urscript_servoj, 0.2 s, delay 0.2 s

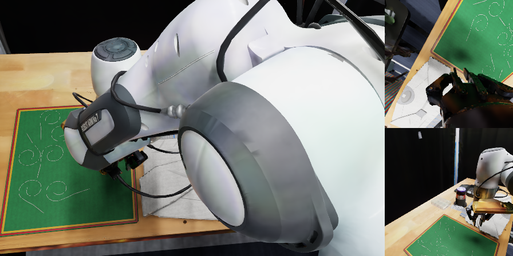R joints 31 17 0 -131 1 150 81, 451 279 76, -1 1 -100, 78 62 0, 23. Camera -8 214 856, 57 -10 -81, -6 -100 8
servoj([0.5473, 0.3021, 0.0006, -2.2835, 0.0151, 2.6123, 1.4192])
rq_move(183)

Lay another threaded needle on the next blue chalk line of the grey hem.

servoj([0.6883, 0.3941, -0.0163, -2.2091, -0.0025, 2.6299, 1.7557])
rq_move(184)
